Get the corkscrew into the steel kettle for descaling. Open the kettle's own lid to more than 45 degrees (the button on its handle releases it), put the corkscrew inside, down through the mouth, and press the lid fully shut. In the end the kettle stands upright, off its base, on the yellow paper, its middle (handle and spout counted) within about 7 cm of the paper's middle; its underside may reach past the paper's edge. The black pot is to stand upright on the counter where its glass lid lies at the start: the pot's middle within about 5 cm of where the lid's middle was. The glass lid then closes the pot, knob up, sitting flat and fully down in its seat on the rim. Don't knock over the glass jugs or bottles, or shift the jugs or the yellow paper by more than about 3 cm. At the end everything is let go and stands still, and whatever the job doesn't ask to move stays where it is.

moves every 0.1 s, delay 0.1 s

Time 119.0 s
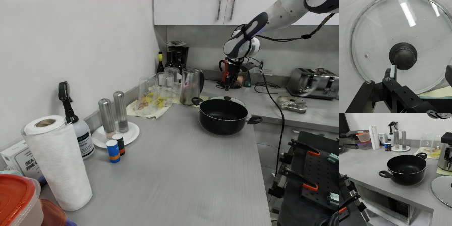C528 R599596502500600502432502427070e627479397

R503510512497507501500
R503509511497507500500
R503510512497507500500
R501509510498506500500
R499509507498504500500
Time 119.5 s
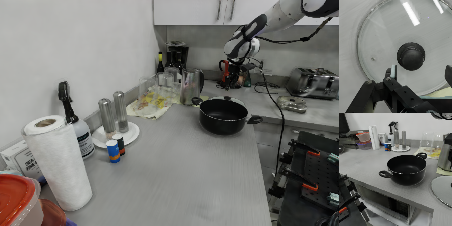C528 R601596505500600502427501432070e628481399

R498508505498503500500
R498507503498502500500
R498507503498502500500
R498506503498502500500
R498506503
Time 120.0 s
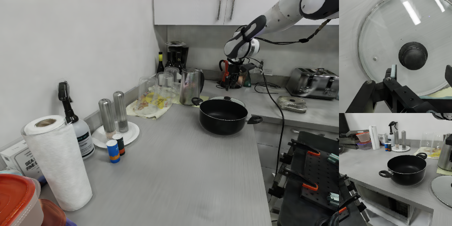C528 R601597506500600501426501433070e628483399

R498505502
R498503501
hold
hold
R501498499
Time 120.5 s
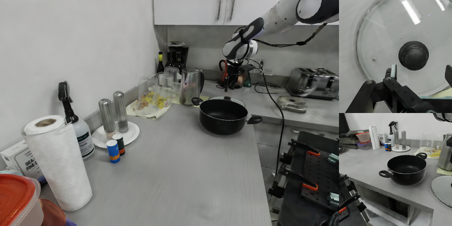C528 R600599507500600500425500434070e627485401

R501498499
R502499499
R501499499
R501499498
R500499498
R500499498
R500499498
R501510497
R502519497
R501520497
R501524499
R500525502
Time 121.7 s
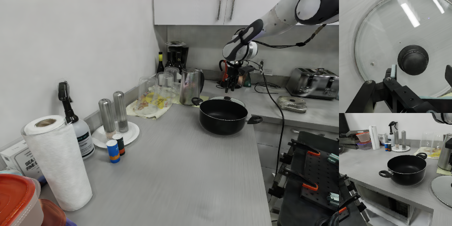C528 R601602506501600499425500434070e626486401

R499525504
R498523505
R498518506
R497515506502500502500
R497513507503499502500
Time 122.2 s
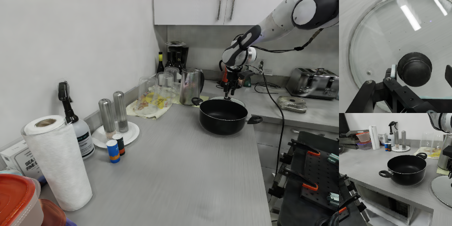C528 R602609505501600498425500434070e626489402

R497513507503499502500
R497514508503499502500
R497515507
R497512507
R496509507
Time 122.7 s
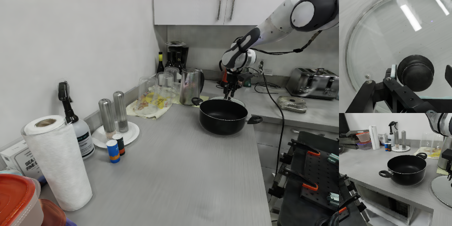C528 R602612505501600498424500435070e625490403

R496507508502499502500
R496505508502499502500
R496505508502499502500
R496505508502499502500
R497505507
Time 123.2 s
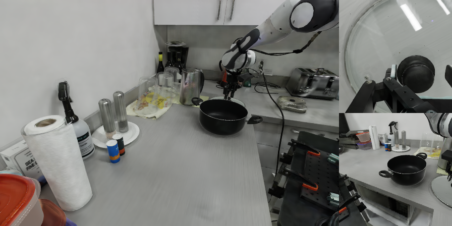C528 R601612505501600498424500435070e625491403

R498504505
R499502503
hold
hold
hold
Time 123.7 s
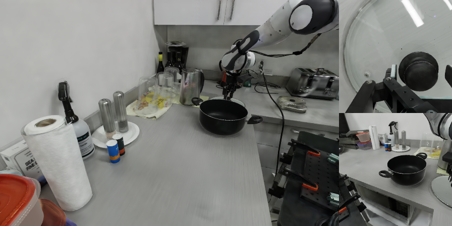C528 R601614507499600500425500434070e626493404

hold
hold
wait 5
R501500499500500499460
R501500499500500499460
R501500499500500499460
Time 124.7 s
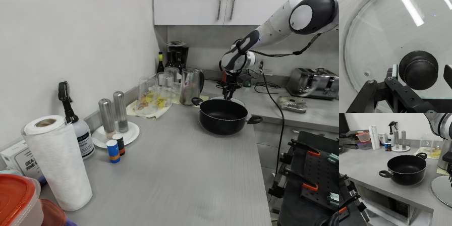C528 R601614507499600500425500434062e626493404

R501500499500500499460
R501500498500500499460
R501500498500500499460
R501500498500500499460
R501500498500500499460
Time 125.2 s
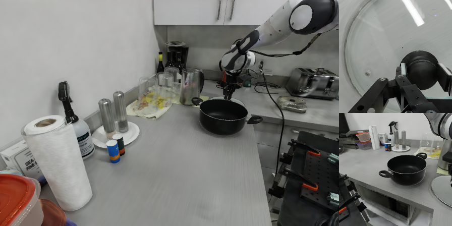C528 R601614507499600500425500434045e626493404

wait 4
R501487499
R501475499
R501454499
R502433500
R502415500
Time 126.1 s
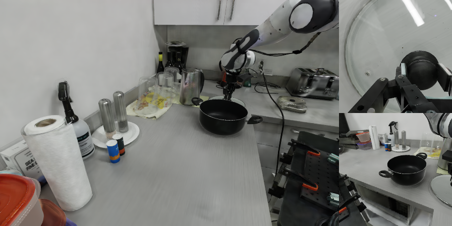C528 R600611506500600500425500433045e625491403

R503428499
R503427498
R498435483
R492437471
R486451459
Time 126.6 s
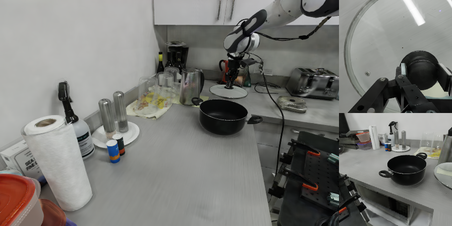C528 R599589506500600500426500433045e627479397

R483464451
R484476448
R485484450
R486487453
R486486455503502501490
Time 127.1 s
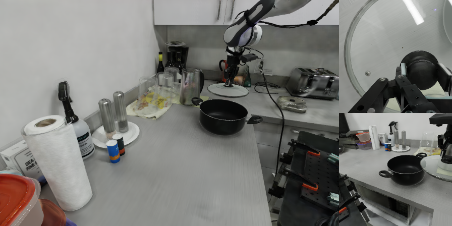C528 R592582490501600498426499433045e626468387

R485485456503501501490
R484483457503501501490
R484482457503501501490
R482482458503502501490
R482482458503502501490
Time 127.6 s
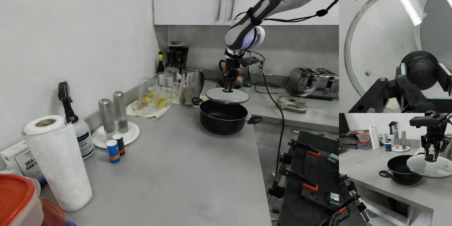C528 R585583471501600497426499433045e626460377

R481483458503501501490
R480483459504501502490
R480483461504501502490
R482483466504501502490
R485483473503501502490
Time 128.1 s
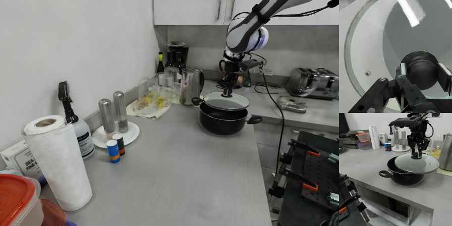C528 R578583454501600497426499433045e627454369

R487483480503501502490
R489483487503502502490
R490483492504502502490
R491483495504501502490
R491484497504501502490
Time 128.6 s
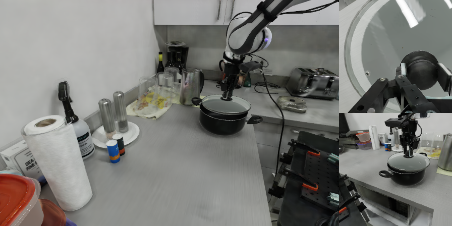C528 R575583444501600497426499433045e629451364

R491484498504501501490
R491484499503501501490
R490484499503501502490
R490484500503501502490
R492484503503501502490
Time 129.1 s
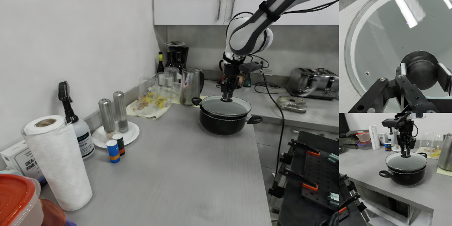C528 R574583440502600497426499433045e629450362

R492483505503501502490
R493483507504501502490
R493483508504502502490
R493484508504502502490
R493484508503501502490
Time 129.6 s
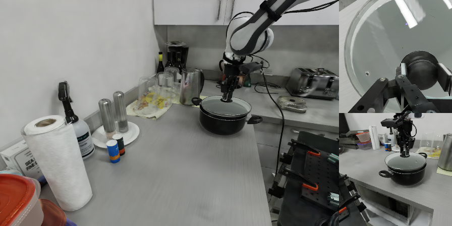C528 R573583439501600498426499433045e630450361

R494486507503501502490
R497490506
R499495505
R501499503
R501502502
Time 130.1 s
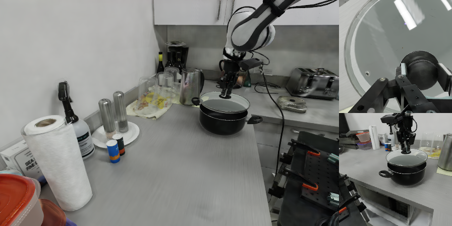C528 R572578441499600501425500434045e631449360

R500503501
R499503500
R499503500
R499503500
R500503501
R500503501
R500502501
R499502501
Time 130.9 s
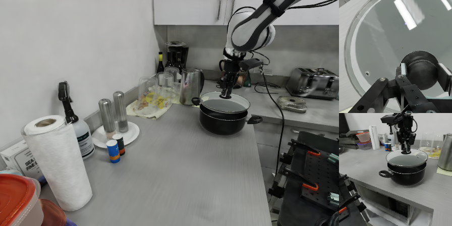C528 R572579441499600501425500434045e631449360

hold
R499500502
R499499502
R499499501
hold
R500506499
R500512497
R501513496
R501515495
